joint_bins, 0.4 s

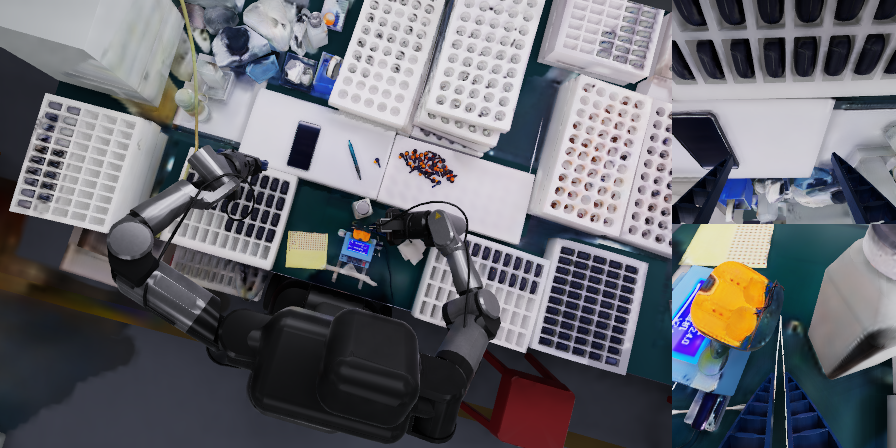R joints -43 -33 47 -58 81 -68 -9, 332 -42 -1, -22 67 -71, 95 31 0, 9. L joints -69 90 -88 -101 -100 -40 54, 428 399 140, 34 0 -94, 0 100 0, 89. Camera 245 76 1287, 5 1 -100, 27 -96 1

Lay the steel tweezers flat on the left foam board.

163 97 117 78 130 164 167 6 128 128 128 128 128 128 128 226
